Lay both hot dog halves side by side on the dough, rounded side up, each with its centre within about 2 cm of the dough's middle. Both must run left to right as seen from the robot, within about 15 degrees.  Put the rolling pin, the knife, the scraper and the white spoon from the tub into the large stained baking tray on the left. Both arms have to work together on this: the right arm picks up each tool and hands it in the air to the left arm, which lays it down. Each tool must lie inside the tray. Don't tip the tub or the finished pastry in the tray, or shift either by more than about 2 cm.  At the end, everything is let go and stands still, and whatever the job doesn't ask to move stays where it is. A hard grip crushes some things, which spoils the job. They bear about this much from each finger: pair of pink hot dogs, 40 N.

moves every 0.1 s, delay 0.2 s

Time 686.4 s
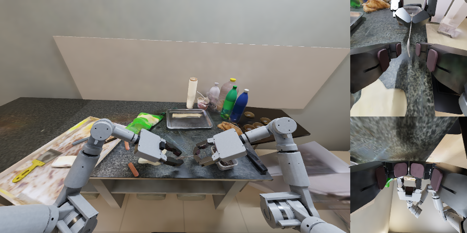C537 R532655357418557502498500400004e622635285 L513658357579561507508500400054e404639287 E500537

L500500500500500501505
hold
hold
L500500500500500500505
hold
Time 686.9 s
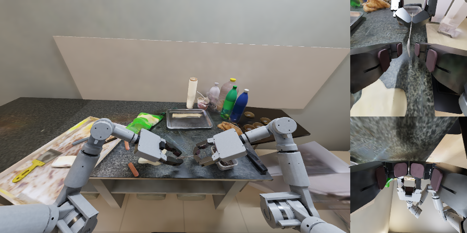C537 R532655357418557502498500400004e622635285 L513658357579561507508500400053e404638288 E500537

hold
L500499500500500500505
hold
hold
L500499500500500500505
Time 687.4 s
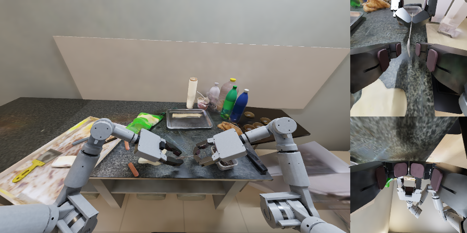C537 R532655357418557502498500400004e622635285 L513658357579561507508500400047e404638288 E500537

hold
hold
L500500500500500500506
hold
hold
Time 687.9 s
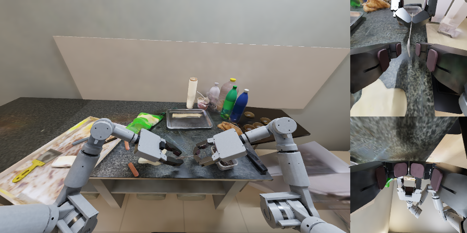C537 R532655357418557502498500400004e622635285 L513658357579561507508500400053e404638288 E500537

L500499500500500500505
hold
hold
L500500500500500500506
hold
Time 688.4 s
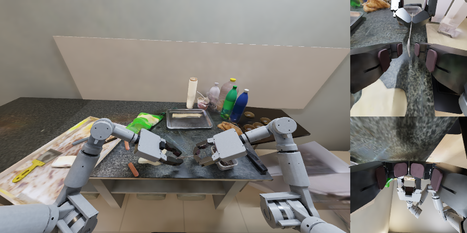C537 R532655357418557502498500400004e622635285 L513658357579561507508500400053e404638288 E500537

hold
L500499500500500500506
hold
hold
L500500500500500500506
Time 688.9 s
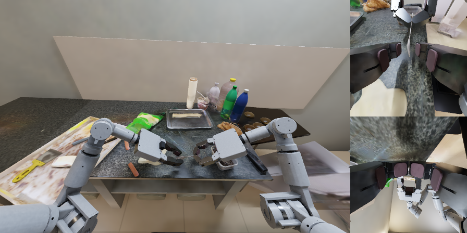C537 R532655357418557502498500400004e622635285 L513658357579561507508500400048e404638288 E500537

hold
hold
L500499500500500500507
hold
hold
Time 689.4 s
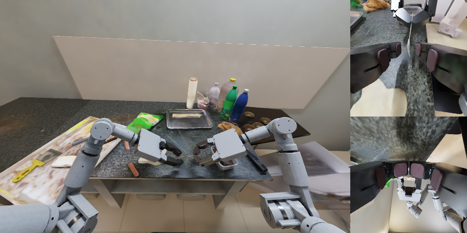C537 R532655357418557502498500400004e622635285 L513658357579561507508500400052e404638288 E500537

L500500500500500500506
hold
hold
L500499500500500500506
hold
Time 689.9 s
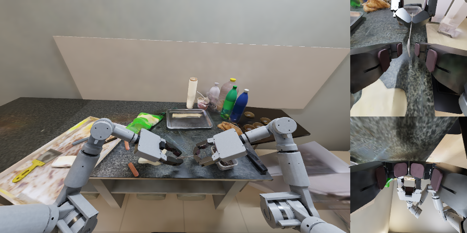C537 R532655357418557502498500400004e622635285 L513658357579561507508500400054e404638288 E500537

hold
L500500500500500500506
hold
hold
L500500500500500500507
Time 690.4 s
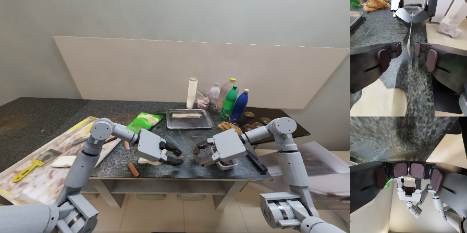C537 R532655357418557502498500400004e622635285 L513658357579561507508500400047e404638288 E500537

hold
hold
L500499500500500500506
hold
hold
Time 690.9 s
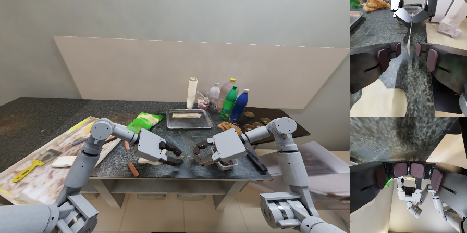C537 R532655357418557502498500400004e622635285 L513658357579561507508500400052e404638288 E500537

L500500500500500500506
hold
hold
L500499500500500500506
hold
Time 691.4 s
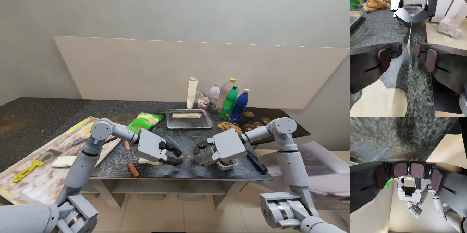C537 R532655357418557502498500400004e622635285 L513658357579561507508500400054e404638288 E500537

hold
L500500500500500500507
hold
hold
L500499500500500500506
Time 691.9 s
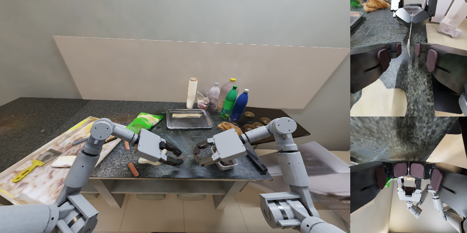C537 R532655357418557502498500400004e622635285 L513658357579561507508500400048e404638288 E500537

hold
hold
L500500500500500500506
hold
hold
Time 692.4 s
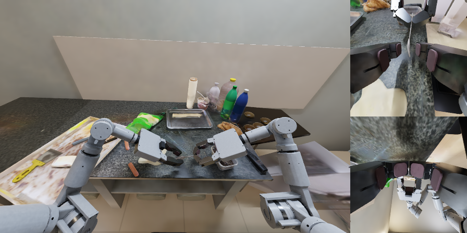C537 R532655357418557502498500400004e622635285 L513658357579561507508500400052e404638288 E500537

L500499500500500500507
hold
hold
L500500500500500500506
hold
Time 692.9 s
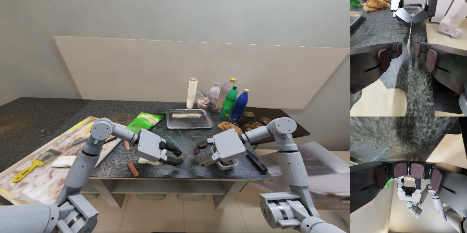C537 R532655357418557502498500400004e622635285 L513658357579561507508500400054e404638288 E500537

hold
L500499500500500500506
hold
hold
L500500500500500500506
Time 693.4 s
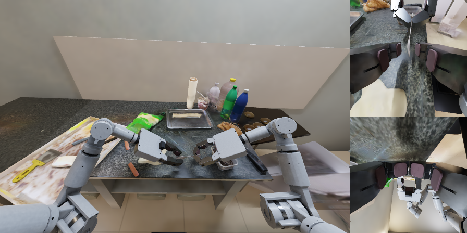C537 R532655357418557502498500400004e622635285 L513658357579561507508500400047e404638288 E500537

hold
hold
L500499500500500500507
hold
hold
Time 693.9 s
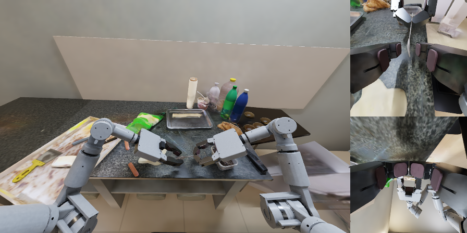C537 R532655357418557502498500400004e622635285 L513658357579561507508500400052e404638288 E500537

L500500500500500500506
hold
hold
L500499500500500500507
hold
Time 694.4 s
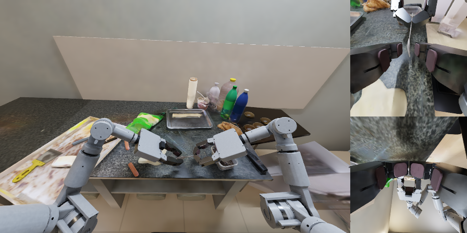C537 R532655357418557502498500400004e622635285 L513658357579561507508500400054e404638288 E500537

hold
L500500500500500500506
hold
hold
L500499500500500500507
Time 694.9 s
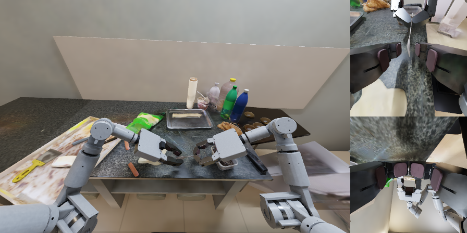C537 R532655357418557502498500400004e622635285 L513658357579561507508500400047e404638288 E500537

hold
hold
L500500500500500500506
hold
hold
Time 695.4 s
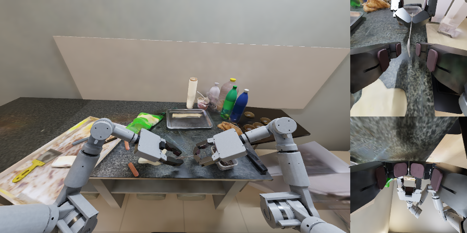C537 R532655357418557502498500400004e622635285 L513658357579561507508500400052e404638288 E500537

L500500500500500500506
L500500500
L501499500
L501499500500500500505
hold
